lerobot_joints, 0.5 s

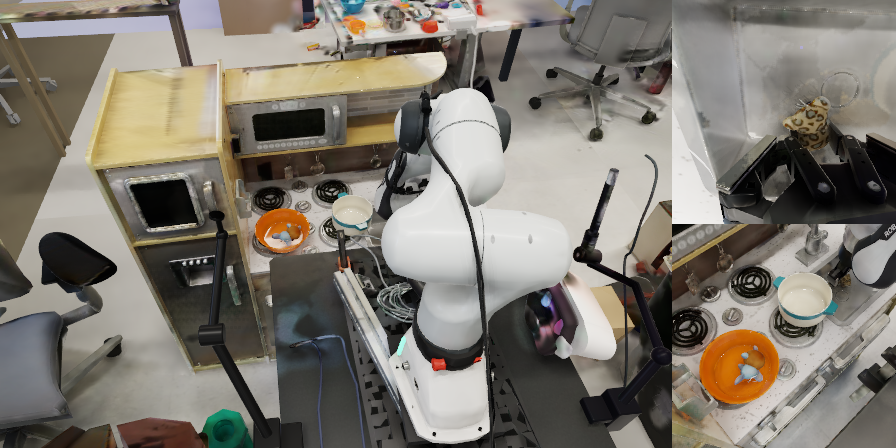R joints -11 82 1 -84 -9 178 -10, 623 -99 13, 20 -2 -98, -11 99 -4, 39. Camera -404 236 1169, 67 -7 -74, -10 -99 0
{"j1.pos": -11.4, "j2.pos": 81.8, "j3.pos": 0.9, "j4.pos": -84.3, "j5.pos": -8.9, "j6.pos": 178.4, "j7.pos": -9.8, "grip.pos": 45}

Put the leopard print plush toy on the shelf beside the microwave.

{"j1.pos": -11.5, "j2.pos": 64.8, "j3.pos": 1.0, "j4.pos": -103.2, "j5.pos": -9.3, "j6.pos": 181.4, "j7.pos": -9.2, "grip.pos": 23}
